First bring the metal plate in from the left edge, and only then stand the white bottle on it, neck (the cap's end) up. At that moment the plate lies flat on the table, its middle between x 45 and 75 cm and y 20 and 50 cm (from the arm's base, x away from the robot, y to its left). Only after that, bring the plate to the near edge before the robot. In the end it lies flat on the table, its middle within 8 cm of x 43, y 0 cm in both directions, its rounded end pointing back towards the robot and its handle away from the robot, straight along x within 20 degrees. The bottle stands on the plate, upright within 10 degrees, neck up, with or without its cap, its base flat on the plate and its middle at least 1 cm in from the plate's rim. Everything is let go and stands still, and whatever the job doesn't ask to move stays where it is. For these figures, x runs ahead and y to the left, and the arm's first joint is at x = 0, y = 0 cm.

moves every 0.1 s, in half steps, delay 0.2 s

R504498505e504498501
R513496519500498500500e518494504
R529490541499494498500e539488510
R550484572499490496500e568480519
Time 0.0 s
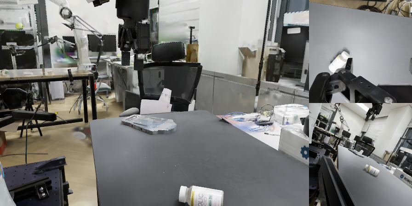C514 R491519398493600498459499591088e386431353

R567480604497488497500e598476532
R582482637497486497500e626474548
R593488667494484496500e647478566
R596500695494480496500e663486588
R593516724494478496500e672500608
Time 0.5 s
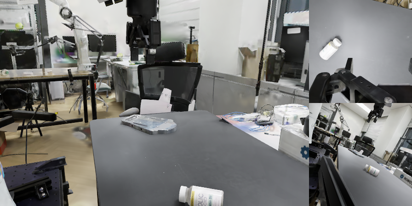C514 R498516413497600499452500588088e396429357

R583532749496478495500e674518631
R566550769496478495500e665538651
R548540697497486497500e622536617
R532554707499484496500e611554627
R515566725501484496500e598572640
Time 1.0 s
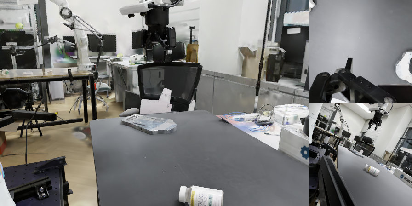C514 R509521454501600498439502579088e421429374

R492584761502480495500e589594662
R492568699501486496500e567578627
R474586703501486496500e555596636
R460598706502486495500e541610638
R434612723504484494500e527628647
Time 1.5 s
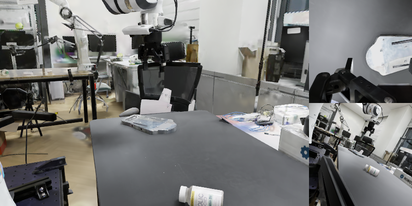C514 R504535494502600500429501570088e436441397

R410628725504484494500e513644650
R398634708504484494500e499650640
R399628680504486494500e489648622
R409614649504490494500e484638601
R427592620505492496500e482620578
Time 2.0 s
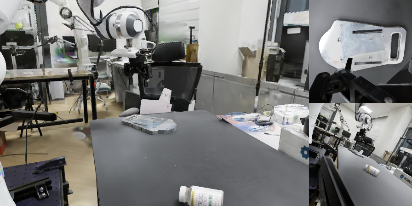C514 R485557531503600503420500561088e438460420

R447566592505496496500e486598558
R473540564e492572539
R495516542e497546522
R509500527
R514492516
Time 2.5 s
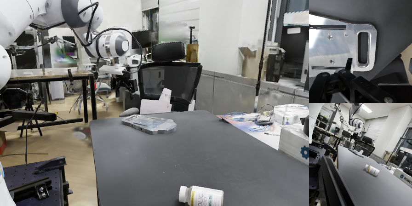C514 R469575548503600505417500555088e435477432

R512492511
R511494507
R510496505
R508498504
R504500501
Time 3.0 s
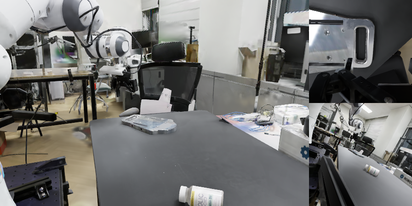C514 R470574551504600507417499556088e435479433

hold
hold
hold
hold
hold
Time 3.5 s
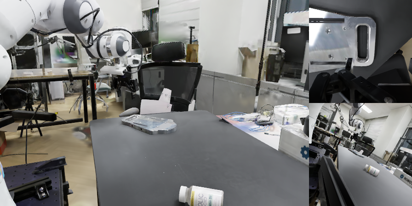C514 R471574551505600506418500557088e435481434

R500528500500498500460
R502558499500498500460
R503562501500500500460
R506576506502500499465
R508576512504500499474
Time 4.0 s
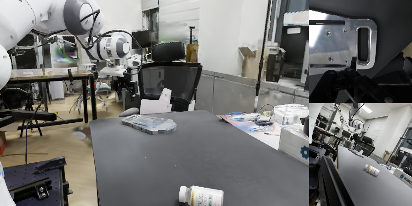C514 R471578550504600505418501557071e435482434

R511564513506500498483
R511556513506500498493
R511548515
R509532514
R509528514
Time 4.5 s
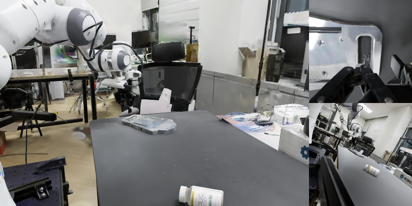C514 R471591550504600504418501557040e436489436

R509526514
R509524514
R508518512
R508518512
R506516513
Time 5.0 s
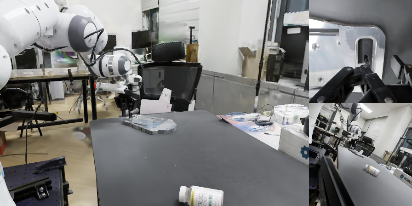C514 R471596550504600504418501557041e436494437

R506518513
R506520513
R506518513
R506512511
R506508511
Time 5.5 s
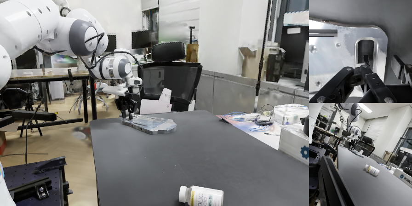C514 R472600551503600504418501557041e436496437

R506502511
R506500511
R505500509
R503502509
R504502507
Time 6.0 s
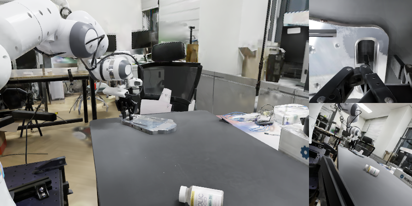C514 R472601551504600504418500557041e436498438

R503502503
hold
hold
hold
hold
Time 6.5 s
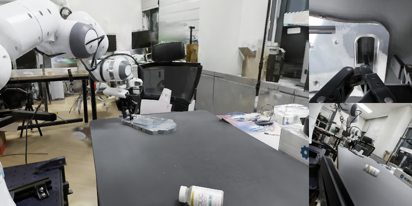C514 R472601552505600506418500557041e436498438

hold
hold
hold
R499500498501498502460
R499500498501498502460
R499500498501498502461
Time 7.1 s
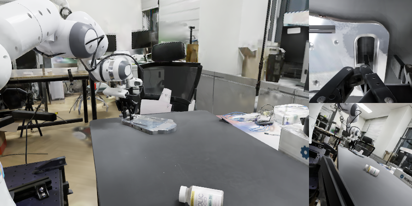C514 R472601552505600506418501557039e436498438

R499500498499500503471
R499500496499500503480
R497500497499500503482
R497500497499500503482
R497500497499500503482
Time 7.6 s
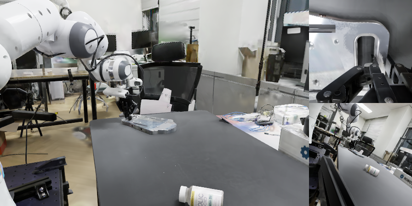C514 R473601552505600506417501556018e436498438

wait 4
R499476496
R499452496
R504452494500506500490
R511452494500514500490
R521456488499526498490
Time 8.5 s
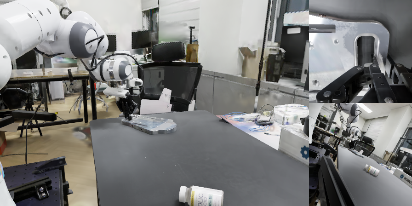C514 R472601552504600506417500556018e436498438

R530458481499536498490
R542460475499546496490
R548460469499552496490
R554460465499556496490
R557460462499558496490
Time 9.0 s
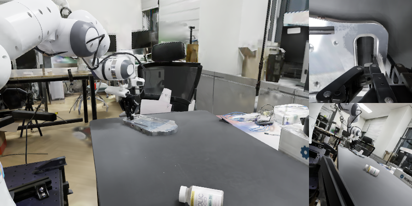C514 R476600550503600506425499566018e438497437

R558458459501560496490
R557458457501560496490
R559458455501560496490
R560458452501558496490
R561458450501558496490
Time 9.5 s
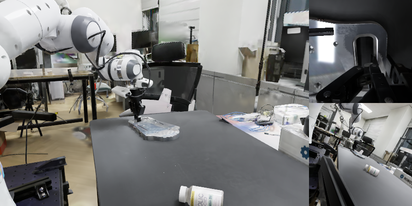C514 R486600544504600503448500586018e440495436

R560458448502558495490
R560458446502558495490
R559458444502556493490
R556456441502556495490
R553456440502554495490
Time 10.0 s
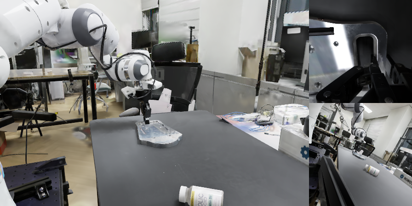C514 R498600534505600500477501597018e443491434

R553456438502554495490
R550458436502552495490
R548458435502550495490
R546458436502550495490
R545458434502550495490
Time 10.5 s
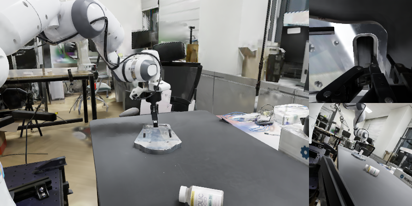C514 R509600523506600498506502600018e445486431

R543458435502548495490
R541458433502548495490
R537458435503544497490
R524458454503536497490
R520458459503532497490
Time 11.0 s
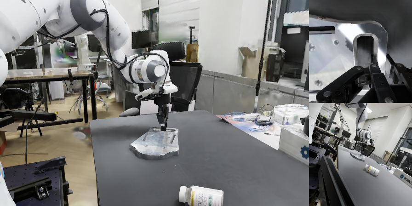C514 R518600511506600496531502595018e447482429

R516458465502528495490
R511458471502526495490
R505466484502520495490
R499474496504516494490
R497472503504512494490
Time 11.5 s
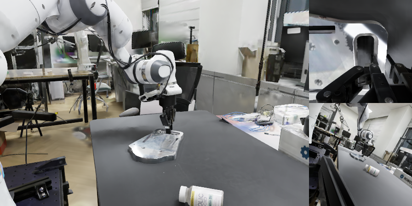C514 R523600503505600494544503590018e448480427

R494476506504510494490
R492482509504510494490
R492486509504510494490
R491490511504510494490
R490496514504510494490
R490498514504510494490
R490498514504510494490
R490498514504510494490
R490498514504510494490
R490498514504510494490
R490498514505510496490
R491498511503508497490
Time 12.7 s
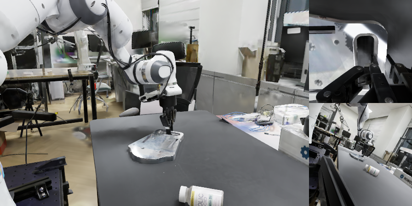C514 R523600503505600495546503589018e448479427

R494498506
R496498501
hold
hold
hold
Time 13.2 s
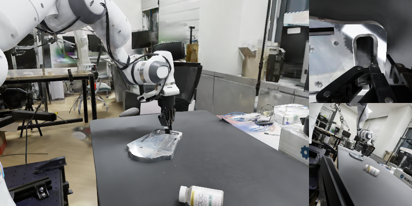C514 R522600504506600496548500588018e447479427

hold
hold
hold
hold
hold
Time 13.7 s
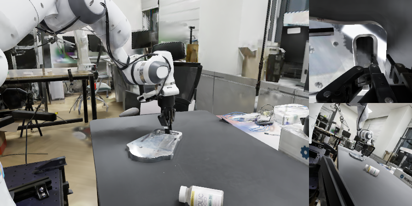C514 R522600504507600496549500587018e447479427

hold
R499496498498500501525
R499494498498500501525
R499468498498500501525
R501442497498496501518
R504410492498496501509
R506388487496496501500
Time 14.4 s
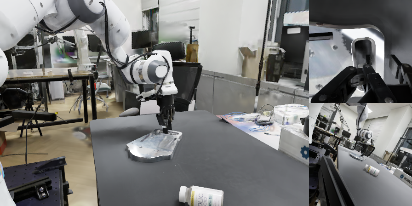C514 R520599506507600497551499586039e446477427

R506388481496496501500
R507398478494494500500
R509436478493494498500
R511470477493494498500
R514496478493494498500
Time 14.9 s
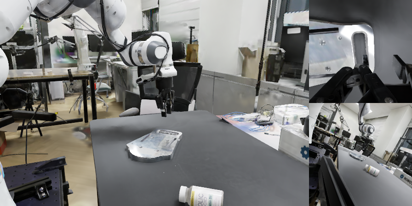C514 R519580507506600499551498586044e444469423

R516506480493494498500
R519506481493494498500
R520502485495494498500
R518502490495494498500
R513502494
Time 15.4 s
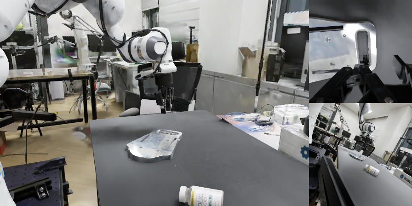C514 R519577506506600497551499586044e443466422

R506502500
R504502505
R504502505
R504502505
R504502505
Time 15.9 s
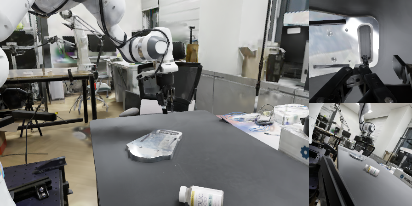C514 R520577504507600495549501587044e443466422

R504502505
R504502505
R503500503
hold
hold
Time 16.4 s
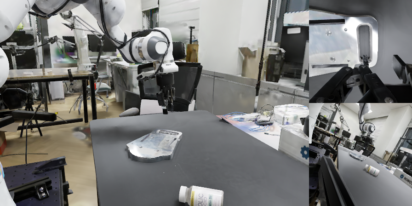C514 R521577504507600495548501588044e443467423

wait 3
R508500491e502496495
R528496465499502496500e508486487
R559490425497502492500e514472472
R591484376495502487500e518454454
R610476325494500483500e521432432
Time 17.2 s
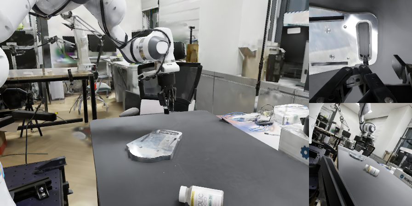C514 R523577503508600495549501587044e444466422

R611468280492498482500e518412409
R596462248492496482500e509396391
R569462225492494484500e498386376
R532464215494490487500e484382366
R491474300498490494500e475406396
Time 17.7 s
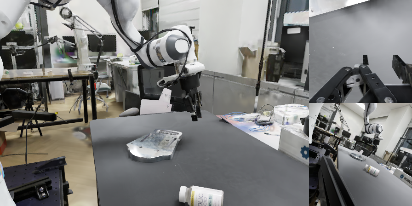C514 R550574468520597486550502586044e450459412

R462480308499486496500e463408392
R437484310501484496500e453412387
R416492292501480496500e445410375
R392498289504478499500e433412366
R369500314509476501500e423418368
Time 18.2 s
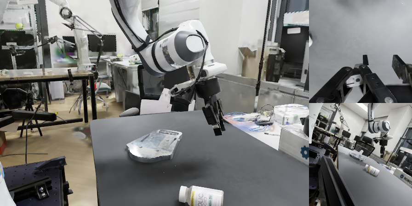C514 R557571423527594480547505588044e449446394

R353500354512476504500e416428378
R347500398516476503500e413438392
R355498435516478503500e415450411
R374498465515482501500e425460428
R403494489515486501500e438472447
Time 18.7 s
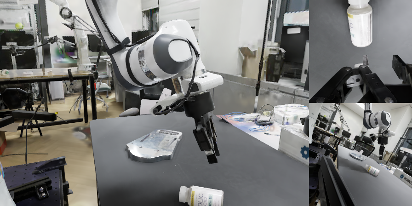C514 R541574388528594482537506593044e442436376

R434492505513490500500e454480463
R456490513510492499500
R468490517508492497500
R472492518508494497500
R474492517508494497500
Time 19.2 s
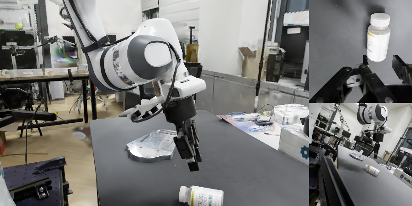C514 R530574382527595487533504594044e436432369

R474492517508494497500
R477492514506496498500
R484494508
R491494505
hold
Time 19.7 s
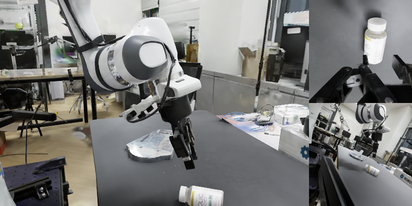C514 R528574384528595490530501595044e434431368

hold
R504504499
R504504499
R504504499
R504504499
R504504499
R504504501
R504504501
R504504501
R504504501
R504502501
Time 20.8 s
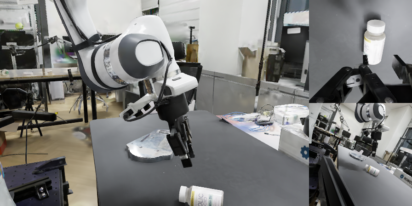C514 R527573385528595491530500595044e433431367

R507500502
R507500502
R504500501
R501500502
hold
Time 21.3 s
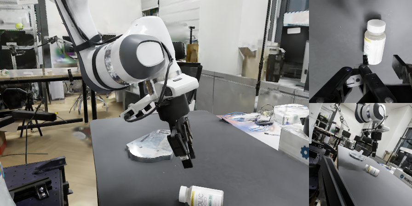C514 R527573385528595491531500595044e433431367

hold
hold
R506528500500500500540
R515556499500500500540
R518566496500500500540
R524578490500500500533
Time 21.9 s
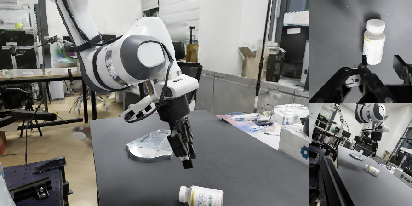C514 R527574385529595491530500595051e435432368

R528578488500500500524
R528570488498500501515
R527556491498500501507
R523546494
R521536495
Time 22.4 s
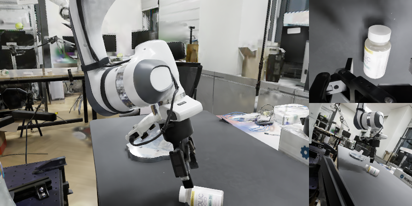C514 R530587384528596491530500595088e447437374

R517528494
R515524495
R513520494
R513518494
R513518494
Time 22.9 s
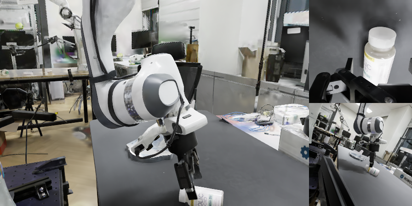C514 R532594384528596491530500595088e454442379

R513516494
R511510494
R509504495
R507500496
R504498494
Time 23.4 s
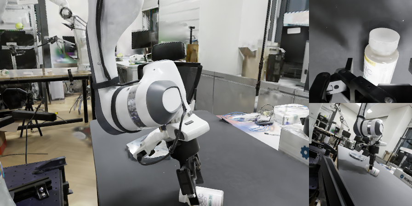C514 R533597384527596491530500595088e456445381

R502496495
R502496495
R501496496
R501498497
hold
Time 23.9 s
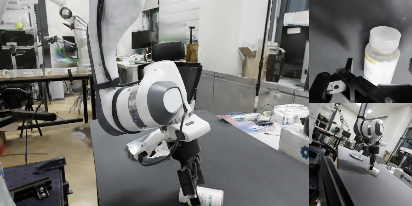C514 R534597383528596491530500595088e457445382

hold
hold
R498500501500500500460
R498500501500500500460
R498500501500500500460
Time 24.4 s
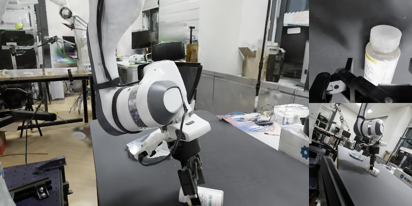C514 R534597383528595491530500595086e457445382

R498500501500500500460
R497500499500500500460
R497500499500502500460
R497502499500502500460
R497502499500500500460
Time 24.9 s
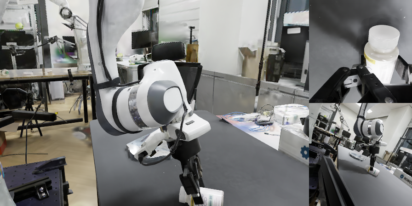C514 R534597383528595491530500595049e457445382

R497502499500500500460
hold
hold
hold
hold
